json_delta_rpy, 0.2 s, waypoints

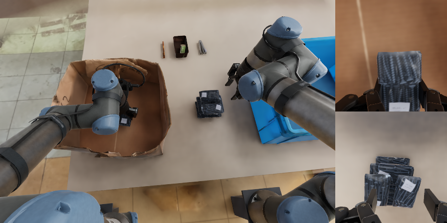R 466 -252 178, -8 19 -98, -99 -11 6, 65. L 437 207 53, -1 -3 -100, -20 -98 3, 47. Camera 119 55 835, 39 -5 -92, -9 -100 2

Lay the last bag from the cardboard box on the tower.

{"right": {"position": {"x": 12.6, "y": -65.6, "z": 52.3}, "rotation": {"roll": -1.4, "pitch": -2.1, "yaw": 6.8}}, "left": {"position": {"x": 0.2, "y": 0.0, "z": 0.3}, "grip": 0.08}}
